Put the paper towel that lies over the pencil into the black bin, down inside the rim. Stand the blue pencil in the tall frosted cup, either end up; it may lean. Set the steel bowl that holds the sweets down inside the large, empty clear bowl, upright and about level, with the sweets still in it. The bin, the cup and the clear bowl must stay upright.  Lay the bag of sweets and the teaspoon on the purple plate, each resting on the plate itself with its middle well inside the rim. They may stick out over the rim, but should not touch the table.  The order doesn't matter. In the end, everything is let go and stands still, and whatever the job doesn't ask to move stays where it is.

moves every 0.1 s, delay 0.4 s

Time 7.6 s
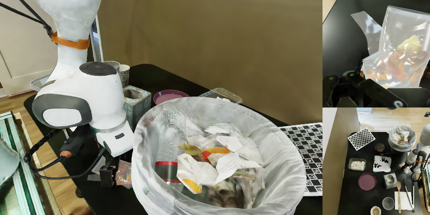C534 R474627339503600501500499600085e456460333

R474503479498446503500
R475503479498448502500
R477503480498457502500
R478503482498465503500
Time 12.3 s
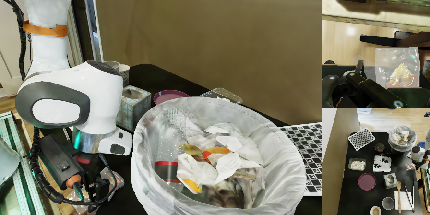C534 R454621313477594476428500570085e444451338

R492493502
R492493502
R492493502
R493493503
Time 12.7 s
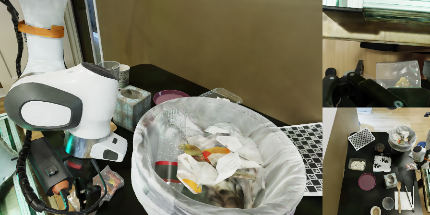C534 R452621311475594476430500571085e444451338

R496494504
R498495505
R500497503
hold
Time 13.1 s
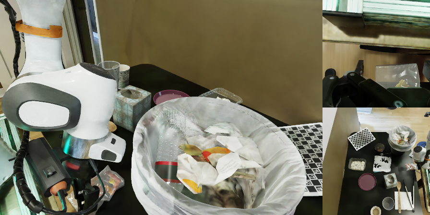C534 R451620311475594475430500571085e443450337

hold
R500501498
R500501498
R500501498
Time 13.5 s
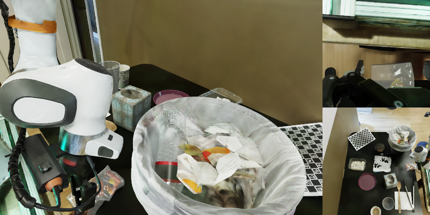C534 R450619312476594477430500572085e441449337

R501501498
R501501499
R502501499
R502501499
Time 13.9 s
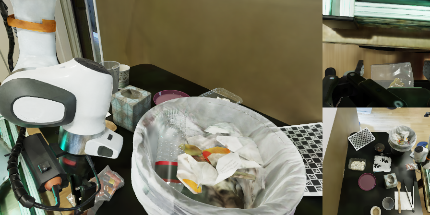C534 R450619312475594477430500572085e441449337

R502501499
R499508497
R496514494
R495520493
R495525493
R498528497
R501529500
R506525506
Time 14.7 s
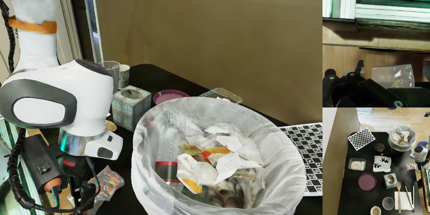C534 R449620311475594476431500572085e443451337

R511520510
R512514512
R511510512
R506507509
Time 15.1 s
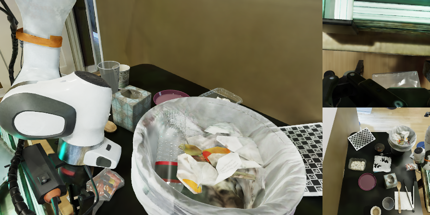C534 R449626310474593475430500571085e450456340

R502505506
R499504504
R498504503
R498504503
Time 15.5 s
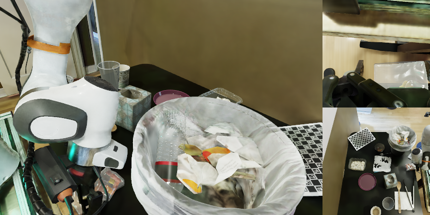C534 R453628313476594475429501571085e453459341

R498504503
R498504502
R499503501
hold
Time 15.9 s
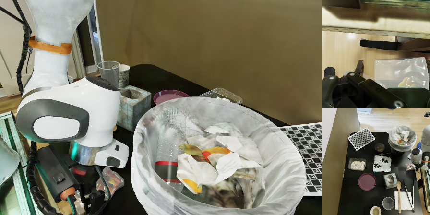C534 R453629313476594475429500571085e453459341

hold
hold
hold
hold
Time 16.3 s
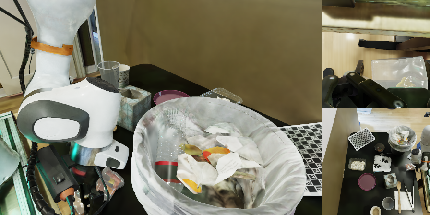C534 R452629314475594476431500572085e454460341

R500499500500500500460
R500499500500500500460
R500499500500500500460
R500499500500500500460
R500499500500500500460
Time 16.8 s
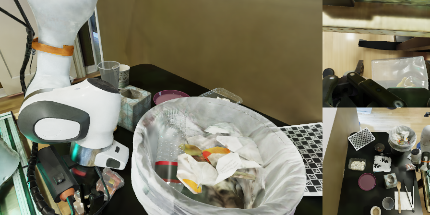C534 R453630314475594476431500572078e454460341

R500499500500500500460
hold
hold
hold
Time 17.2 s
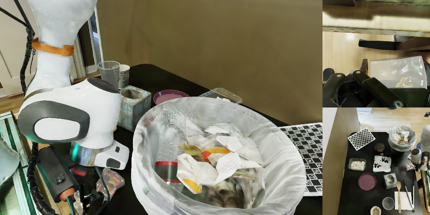C534 R453630314475594476431500572074e453459341

hold
R502487502
R504475504
R511455514499499499490
R517438525
R524429544499498497490
R526427560499498496490
R529431569498498495490
R533437571496498495490
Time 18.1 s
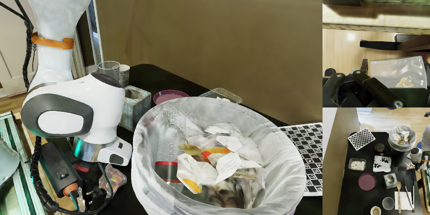C534 R458621316475593473430502571074e442452338

R538444571495498494490
R540450571493498494490
R541456572492498495490
R542460573492498495490
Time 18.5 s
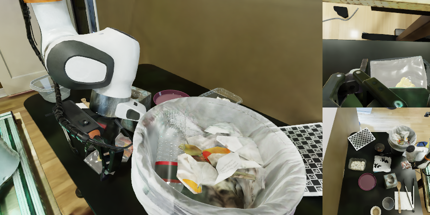C534 R467602336479594472427504568074e425441333

R544465575492499496490
R546470575491499496490
R548478577491500496490
R550486579491500496490
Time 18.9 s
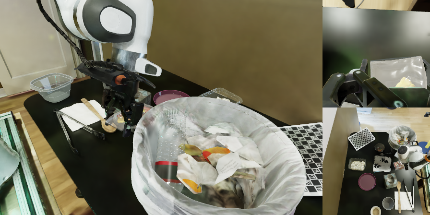C534 R477589355485594468424510565074e419439333

R551497581492501497490
R552506583492501498490
R552520583493502498490
R553530583494502499490
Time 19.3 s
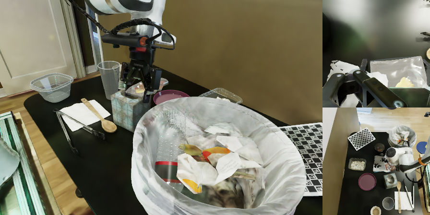C534 R489578377489593465423515562074e422443342

R551545579494503499490
R549556576495503499490
R544564567495503499490
R540569560496503499490
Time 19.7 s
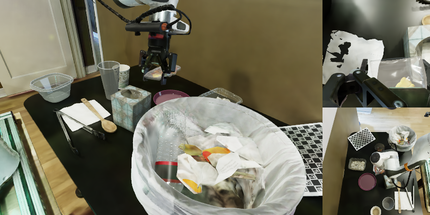C534 R503579404491592463422517560074e432455360

R533561546496503498490
R527551536496503498490
R518533523497503498490
R512518515497504498490
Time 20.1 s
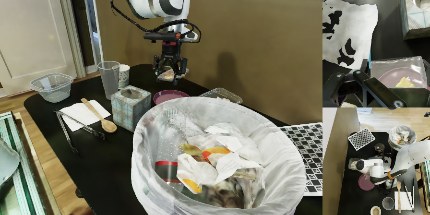C534 R512592420490592461421517560074e441471373

R507508509498504498490
R504504506498504498490
R502503504498503498490
R501505503498503498490
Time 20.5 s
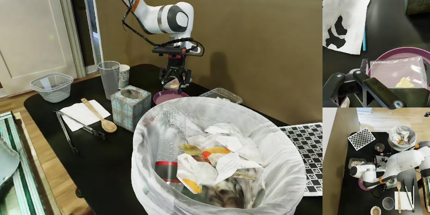C534 R518604428491591460421518559073e447486380

R500506502498502498490
R501506501
R502503499
R502500498
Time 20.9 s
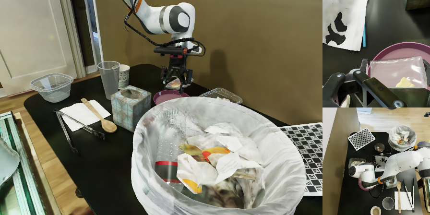C534 R518603429490591460422518560073e448489380

R502498498
R501497498
R500498499
R499498499
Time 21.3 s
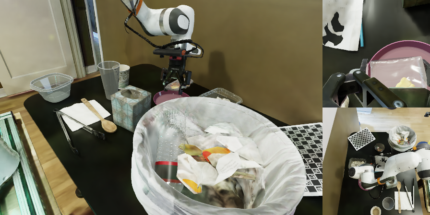C534 R518606430491591459424520562073e448491381

R499498499
R499498499
R499498499
R499499499
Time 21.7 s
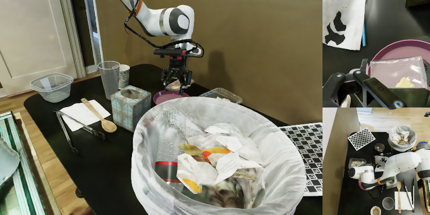C534 R519605430491591459423520561073e448491381

R499499499
R497509498
R496519496
R496530494500501501490
R497539493
R500541494
R501539495
R502531497
R502525499
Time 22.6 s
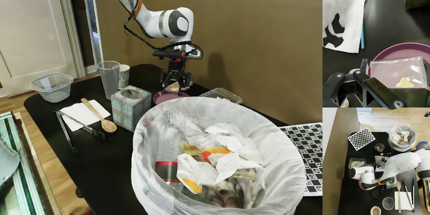C534 R517609428490590457423520561073e449492381

R502519500
R502516501
R502513501
R502511501
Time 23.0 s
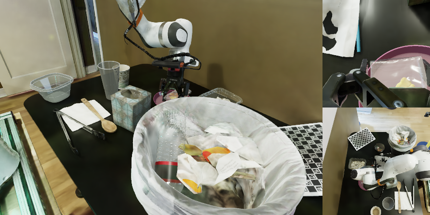C534 R517618426489590457423520561073e450496382

R502510501
R502509501
R502509501
R502509501
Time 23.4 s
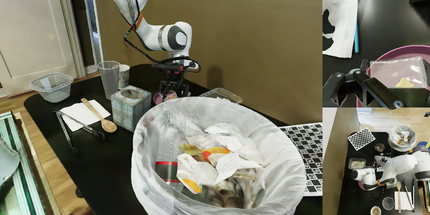C534 R517620426490590457423520561073e450497382

R502508501
R501506500
R500503501
hold
hold
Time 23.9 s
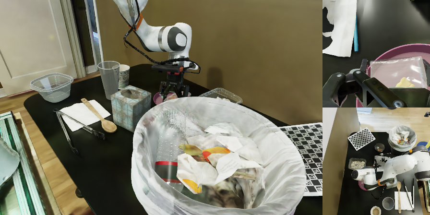C534 R517621426490590458424520561073e450497382

hold
hold
hold
hold
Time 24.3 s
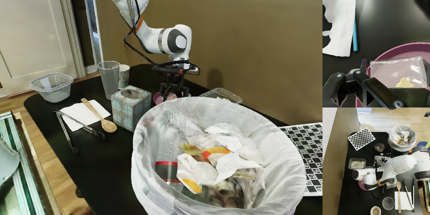C534 R517622426490591459424520562073e450498382

hold
hold
hold
R500498500500500500514
R500498500500500500511
R500498500500500500511
R500498500500500500506
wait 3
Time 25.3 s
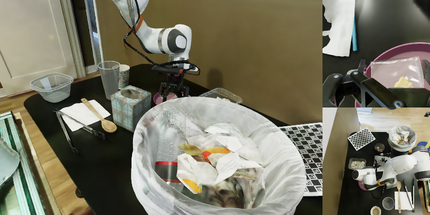C534 R517622426490591459424520562085e450498382

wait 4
R500487502
R501473505
R506456502503490504500
R511443498507481507500
R519446481512467511500
R525455464516457513500
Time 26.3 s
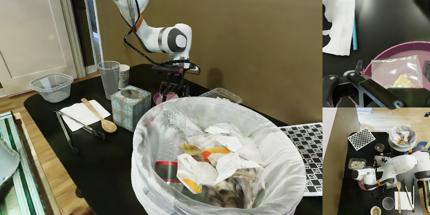C534 R518620427491591459424520562084e450496381

R528470453519450513500
R527481448519447512500
R524489448519444509500
R521492452519443506500
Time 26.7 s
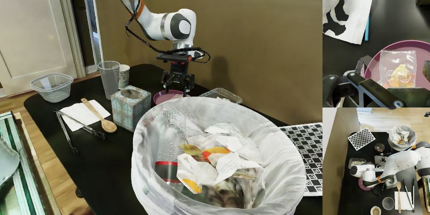C534 R523606426492594466410508543084e451487376

R522494452518443503500
R524494451517443501500
R522495455514452499500
R520496460511462498500
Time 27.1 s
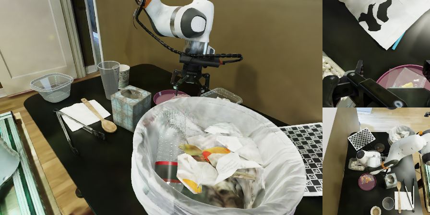C534 R535601409495599485401493487084e456474360

R512497476507475498500
R505497491504484498500
R500497501502490498500
R499497506501493498500
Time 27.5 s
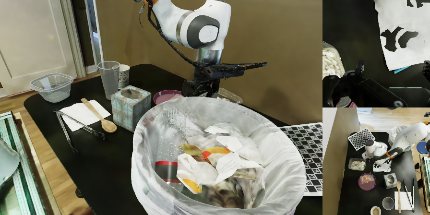C534 R543601395498600497416497447084e459469348

R500497504501495498500
R502497501500496498500
R502498499500497498500
R501499498
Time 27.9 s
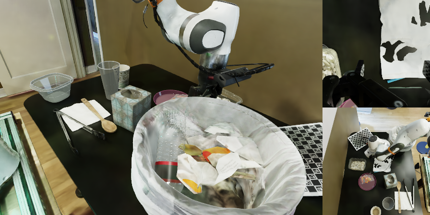C534 R543601394498600499420498441084e460468344

hold
hold
hold
hold
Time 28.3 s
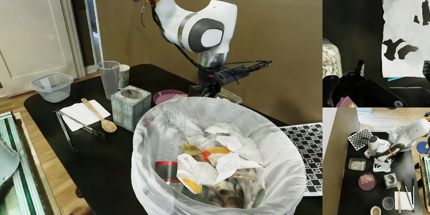C534 R543600394500600499422499438084e460468344

hold
hold
R503513497500500500471
R506526494500500500471
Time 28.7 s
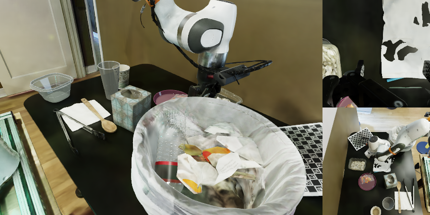C534 R543600394500600500422500437084e460467344

R507542493500499501473
R509555493500499501482
R509556496500499501491
R510552499
R512541501
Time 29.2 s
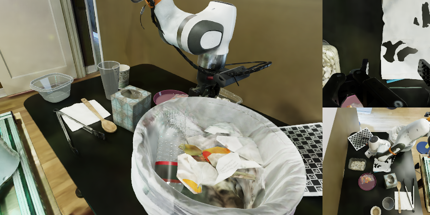C534 R543605392500600500422500437060e462470344

R512533502
R513525502
R512521502
R512517501
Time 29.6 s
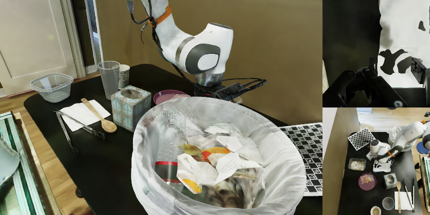C534 R542618391498600501423499437055e466476344

R511516501
R511513500
R510511500
R510510500
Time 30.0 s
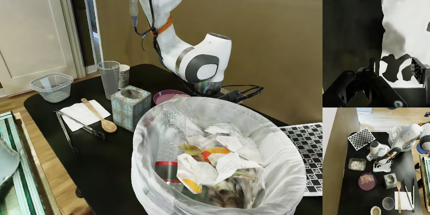C534 R543622392498600501423499437055e468480345

R510509500
R510508500
R509509500
R508508500
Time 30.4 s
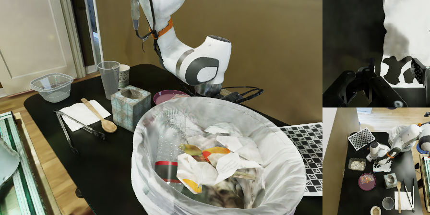C534 R543623392498600501423499437055e469481345

R505506501
R502504501
hold
hold
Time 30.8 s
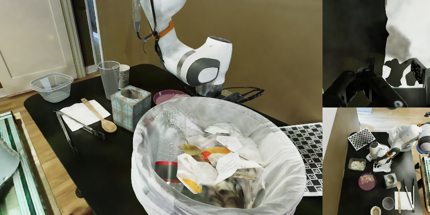C534 R545625391499600500423499437055e469482346

R499497499
R499497498
R498498499
R497498499
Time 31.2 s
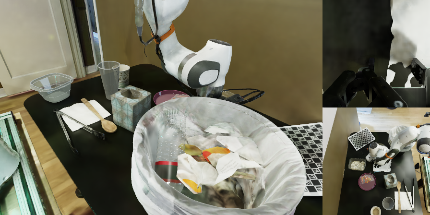C534 R546626392500600500423499436055e469484347

R497498499
R497498499
R497498499
R498498499
R498498499
R498498499
R499498500500501500460
R498498500500501500460
R498499500500501500460
R498499500500501500460
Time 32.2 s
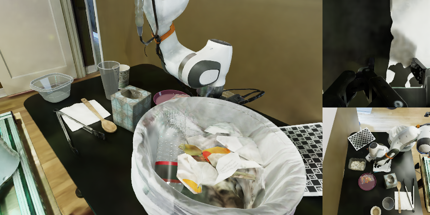C534 R546626392499600499423499436055e469484347

R498500500501501500466
R498501500501501500474
R498501500501501500483
R499501500501501500492
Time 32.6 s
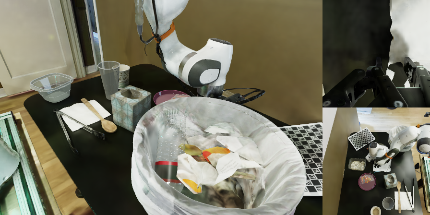C534 R546625392499600499423499436021e469483347

R500501501501501500492
R500501501501500499492
hold
hold
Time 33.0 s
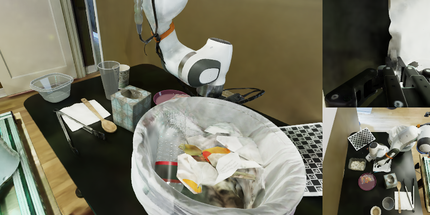C534 R545625391499600499423499436009e469483346

hold
hold
R499488500
R497476498
R494456496
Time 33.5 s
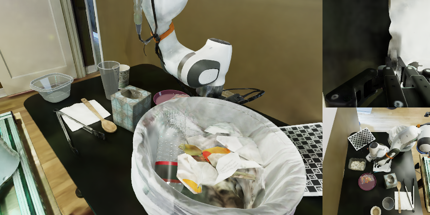C534 R545625391500600500423500437009e469483346

R491439492
R487426489
R483419487
R480417486
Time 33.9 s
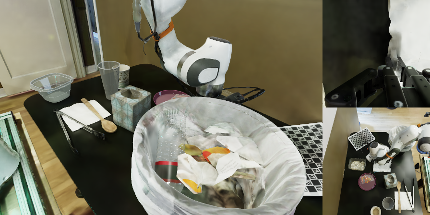C534 R545622392501600501423501437009e467479345

R479417485
R482415487
R485412488499498501492
R488408488499497500492
